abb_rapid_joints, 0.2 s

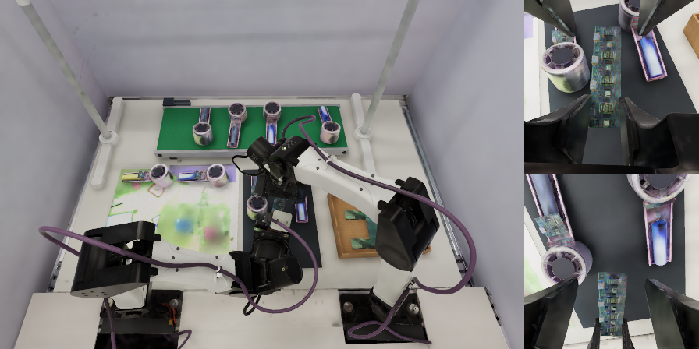R joints 47 105 88 -61 19 56, 269 -46 111, 36 -8 -93, -18 -98 2, 69. L joints -85 97 47 5 -66 -42, 183 -29 91, 94 -19 -29, -20 -98 -1, 28. Camera -113 9 851, 52 0 -86, 2 -100 2
T_ROB_R: MoveAbsJ [47.4,105.3,88.3,-61.3,18.6,56.5], vmax, fine, tool0;
T_ROB_R: g_MoveTo 69.2;
T_ROB_L: MoveAbsJ [-84.8,97.5,47.0,4.7,-66.4,-42.1], vmax, fine, tool0;
T_ROB_L: g_MoveTo 27.7;

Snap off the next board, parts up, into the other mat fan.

T_ROB_R: MoveAbsJ [47.9,103.4,85.3,-58.5,20.9,57.5], vmax, fine, tool0;
T_ROB_R: g_MoveTo 69.7;
T_ROB_L: g_MoveTo 0.0;
